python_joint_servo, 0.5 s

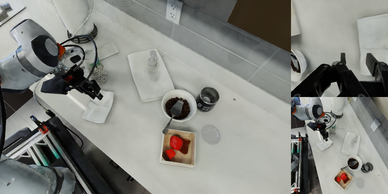R joints 28 -10 14 -156 -37 129 42, 320 150 135, 20 -48 -85, -38 76 -52, 36. Camera 242 -236 820, 29 33 -90, 75 -66 0
arm.servo_j([0.480, -0.167, 0.243, -2.723, -0.638, 2.260, 0.739])
arm.gripper.move(0.036)

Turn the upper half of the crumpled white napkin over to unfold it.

arm.servo_j([0.582, -0.050, 0.391, -2.667, -0.689, 2.138, 0.914])
